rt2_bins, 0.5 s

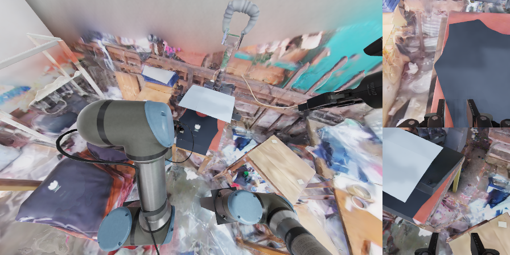R 249 -412 526, 48 -2 -88, -1 -100 2, 39. L 543 0 31, 72 -31 -62, -40 -92 0, 28. Camera 53 5 747, 55 -12 -83, -12 -99 7

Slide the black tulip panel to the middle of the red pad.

0 128 128 128 128 128 128 139 128 131 124 128 128 128 172
